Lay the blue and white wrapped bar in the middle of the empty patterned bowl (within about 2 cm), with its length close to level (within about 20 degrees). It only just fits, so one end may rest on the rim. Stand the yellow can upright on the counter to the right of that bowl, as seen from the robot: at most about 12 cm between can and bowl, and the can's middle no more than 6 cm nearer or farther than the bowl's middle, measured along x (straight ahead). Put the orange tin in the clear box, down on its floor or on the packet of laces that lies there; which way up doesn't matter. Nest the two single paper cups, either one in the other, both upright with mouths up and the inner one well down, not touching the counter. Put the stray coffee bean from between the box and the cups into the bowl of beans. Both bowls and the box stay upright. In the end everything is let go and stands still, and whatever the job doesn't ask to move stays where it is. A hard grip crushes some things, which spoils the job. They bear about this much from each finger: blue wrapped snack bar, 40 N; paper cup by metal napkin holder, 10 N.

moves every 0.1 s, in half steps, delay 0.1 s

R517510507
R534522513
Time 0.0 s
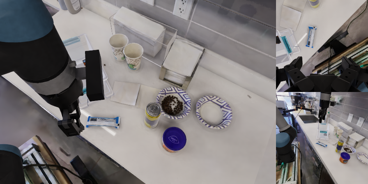C563 R466603287498600499516499401085

R572546526
R604566539
R637588549501500498500
R660604557
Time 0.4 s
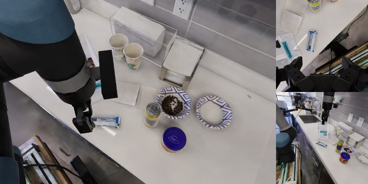C563 R474607290498600499516499401085

R673614562
R680620565
R677616563
R671612561501500498500
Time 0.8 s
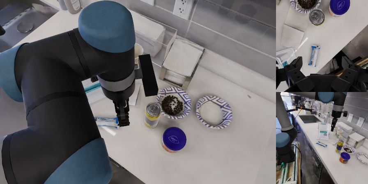C563 R494620297499600499516500401085

R643594550
R616578541
R578554527
R548534516
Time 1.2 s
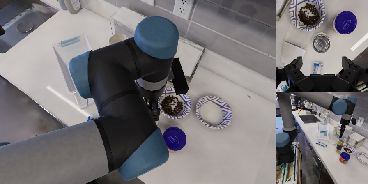C563 R512631303500600500516500401085

R525520509
R512512504
R504506500
hold
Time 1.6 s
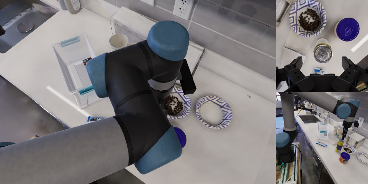C563 R517634305500600500516500401085

hold
R496498498
R496498498
R496498500
R496498500
R496498500
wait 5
R496516498
R493532496
R493560496500500500493
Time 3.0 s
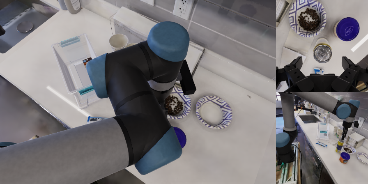C563 R516635305500600500516500401085

R495584497500500500493
R497588496500500500493
R499584497
R501570498
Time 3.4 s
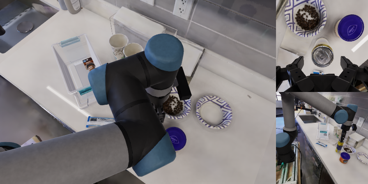C563 R515643304500600500516500401079

R501558498
R501542498500500500460
R503528499500500500460
R503518499500500500460
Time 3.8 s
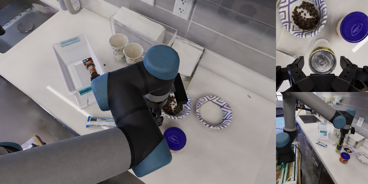C563 R515650304500600500516500401078

R503510499
R503506499500500500460
R503506499500500500460
R501506498500500500460
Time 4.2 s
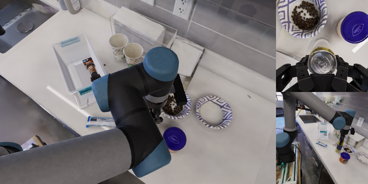C563 R515651304500600500516500401054

R501506498499500502460
R501506498
R501506498
R501506498
R501506498
R501482498
R501456498
R508404497500498500490
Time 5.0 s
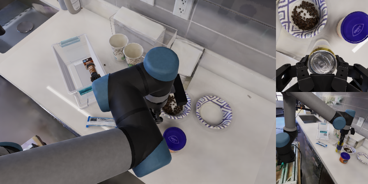C563 R515651304500600500516500401054

R517356498500496500490
R567346492501492498490
R616350486501490498490
R668394477501488498490
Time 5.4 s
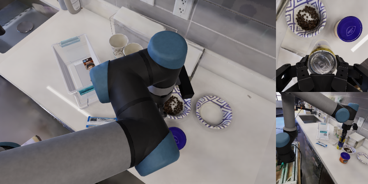C563 R518637304499600500518500402054

R706436473501488498490
R729474469500488500490
R743498467500488500490
R748512465500490500490
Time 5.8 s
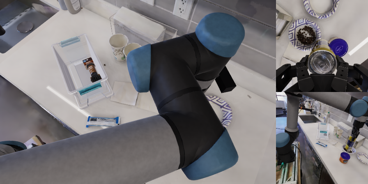C563 R540628302500600500523500403054

R751520465500490500490
R752524463500490500490
R752528463500490500490
R740538464500490500490
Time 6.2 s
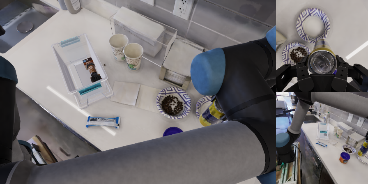C563 R569629298500600500527500404054

R731550465500490500490
R682562471501490498490
R636572478501492498490
R585558484501494498490
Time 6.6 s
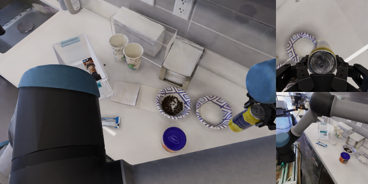C563 R596634295499600500531500405054

R549542489
R527524492
R516512495
R512506495
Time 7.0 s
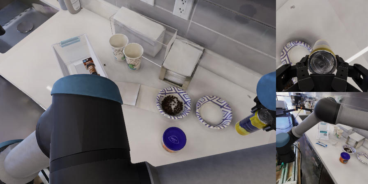C563 R603640294500600500533500406054

R509502496
R506502497
R504500497
hold
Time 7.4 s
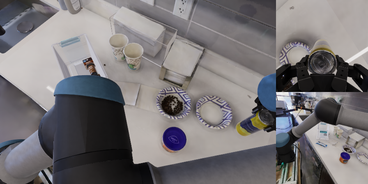C563 R604641293500600500533500406054

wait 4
R500514500
R500528500
R500536500
R500542500
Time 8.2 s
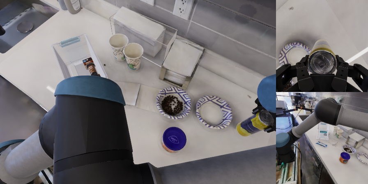C563 R604642293500600500533500406054

R500542500
R498540499
R498530499499500502524
R498522499499500502524
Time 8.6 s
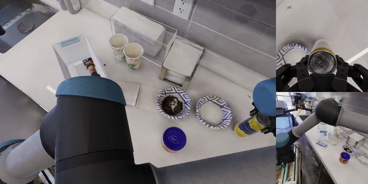C563 R605646293501600500533500406054

R498514499499500502524
R498510499499500502524
R498508499499500502521
R498508499499500502506
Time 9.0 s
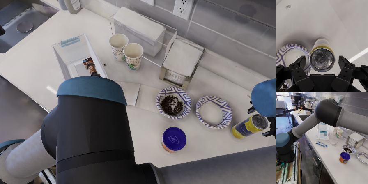C563 R605647293500600500533500406075

R498506499
R497504501
hold
hold
